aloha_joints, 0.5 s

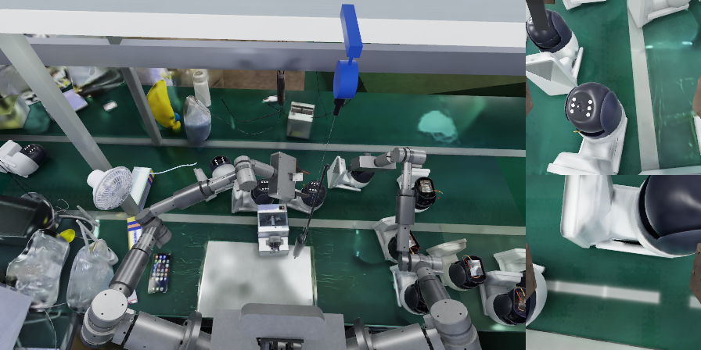R joints 143 -87 -65 -66 18 95 -3, 699 -354 230, 40 17 -90, 9 -99 -15, 78. L joints 19 91 -53 -81 -64 62 26, 524 -102 373, 17 -74 -65, -96 3 -29, 78. Camera -103 36 1376, 55 2 -83, 4 -100 1
[0.328, 1.580, -0.933, -1.411, -1.121, 1.084, 0.453, 1.00, 2.492, -1.513, -1.127, -1.147, 0.308, 1.652, -0.046, 1.00]

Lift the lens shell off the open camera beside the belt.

[0.332, 1.581, -0.931, -1.411, -1.119, 1.082, 0.452, 1.00, 2.183, -1.468, -1.062, -1.583, 0.483, 1.870, -0.197, 1.00]
